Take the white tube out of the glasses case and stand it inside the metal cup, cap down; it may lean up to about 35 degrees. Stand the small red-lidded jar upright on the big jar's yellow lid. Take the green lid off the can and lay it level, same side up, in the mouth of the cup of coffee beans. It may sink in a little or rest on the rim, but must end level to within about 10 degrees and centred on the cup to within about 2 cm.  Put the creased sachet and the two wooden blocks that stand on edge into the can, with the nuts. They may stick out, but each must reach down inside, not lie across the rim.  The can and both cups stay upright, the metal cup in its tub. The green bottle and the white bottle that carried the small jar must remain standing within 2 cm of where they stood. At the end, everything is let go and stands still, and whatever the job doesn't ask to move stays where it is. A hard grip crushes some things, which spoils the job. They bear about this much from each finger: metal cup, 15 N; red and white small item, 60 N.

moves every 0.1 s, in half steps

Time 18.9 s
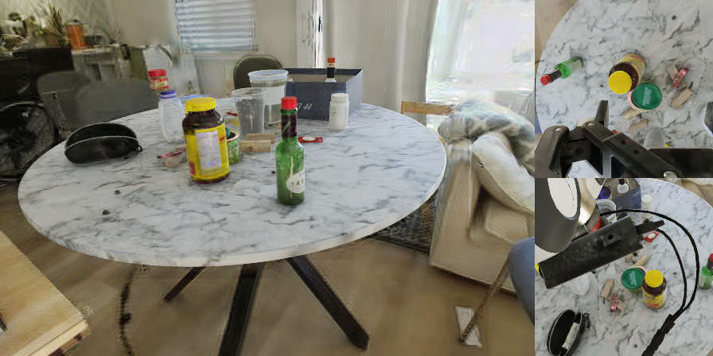C526 R439474392522597489422525558088e340407313

R519518515501500502500
R537536532
R553550544503500505500
R561560553502500507500
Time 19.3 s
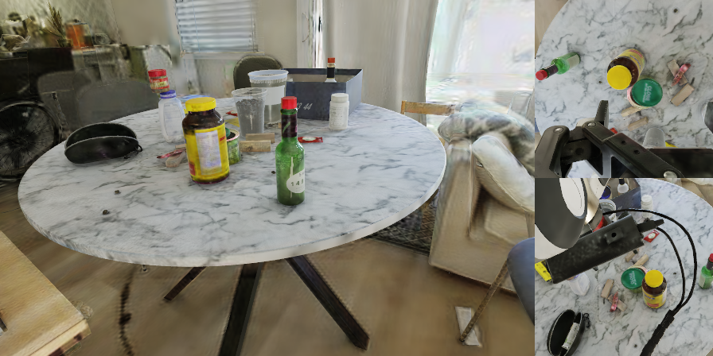C526 R443478395522597490422524558088e344406317

R564562556504500509500
R566558558504502509500
R562560557505502512500
R558564556505500512500
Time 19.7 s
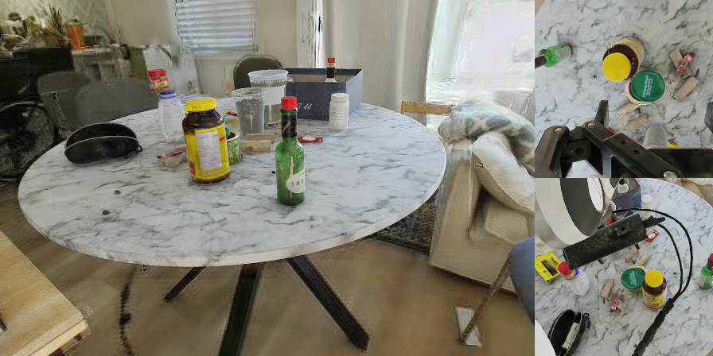C526 R451489402518598491422520559088e353403326

R554566553505500512500
R552570548505498512500
R548574545505498512500
R545576542507498512500
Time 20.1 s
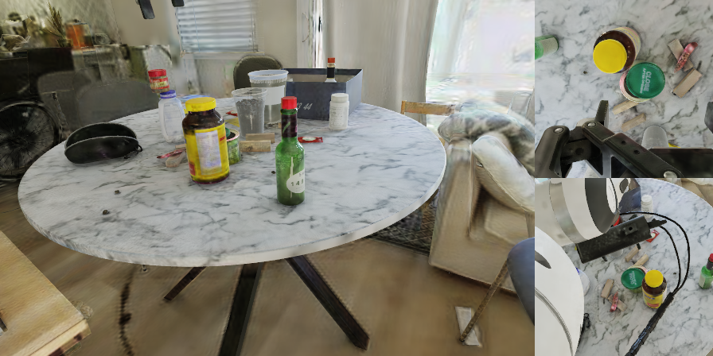C526 R457500408514599492421516559088e362403335

R543580542507498512500
R540582539508498510500
R538582537506498510500
R537584534506498510500
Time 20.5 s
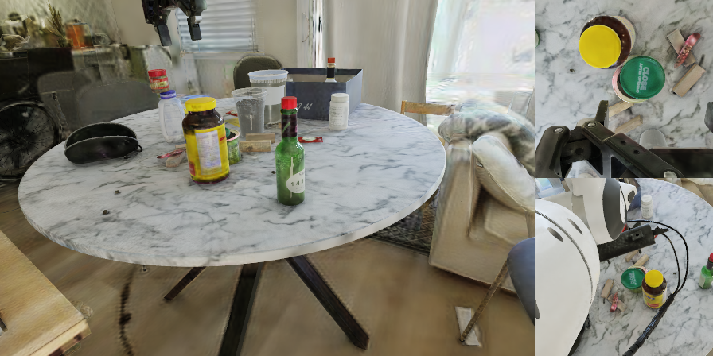C526 R461513412509599495421511560088e371404343

R535586532506498510500
R536586530506498510500
R534588527506498510500
R535588525506498510500
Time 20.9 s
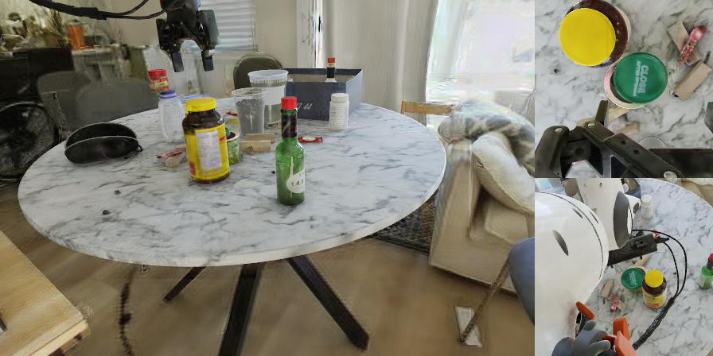C526 R464525415505600496420506560088e378407349

R533582525506498508500
R528560520505498505500
R525550517505498503500
R523542516
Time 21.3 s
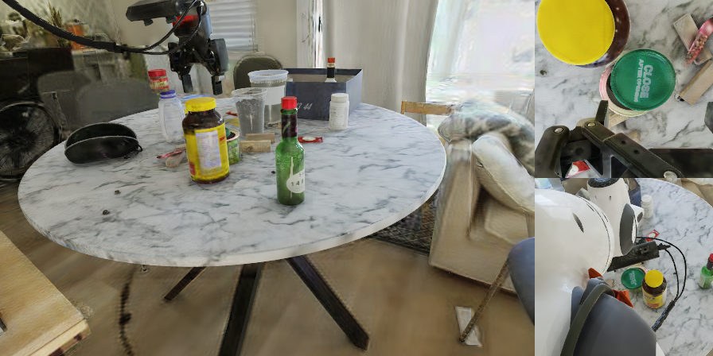C526 R467538417502600498420503560088e385410356

R519536515
R517532513
R517528513503498503500
R515522512
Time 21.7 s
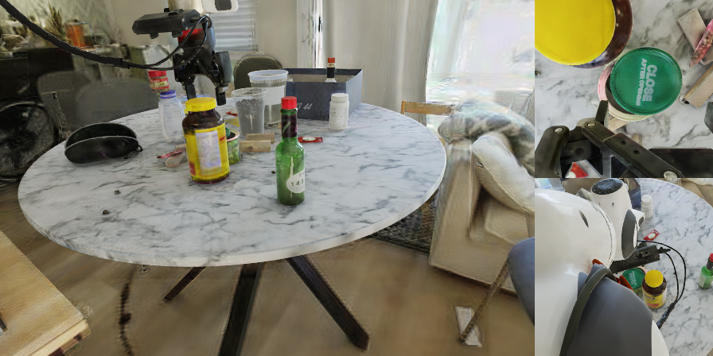C526 R468543418502600498420503560088e387412359

R515520512
R515518512
R514518512
R514516512
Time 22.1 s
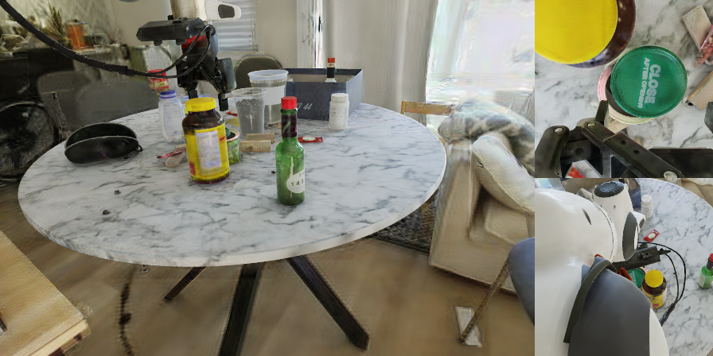C526 R468546418502600498420503560088e389414360

R512510511
R510506511
R510500511
R508498510
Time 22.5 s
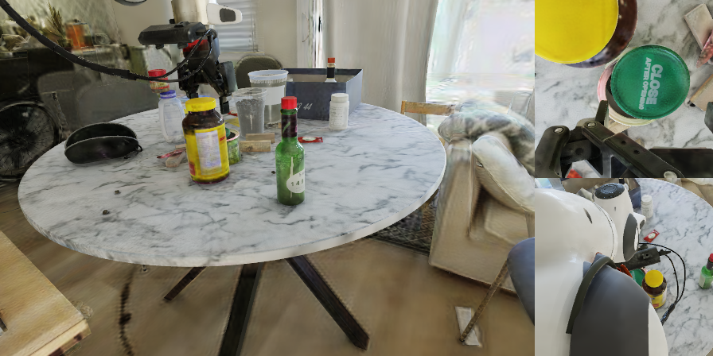C526 R469547418502600498420503560088e390414361

R508498510
R508498508
R507500506
R505500503
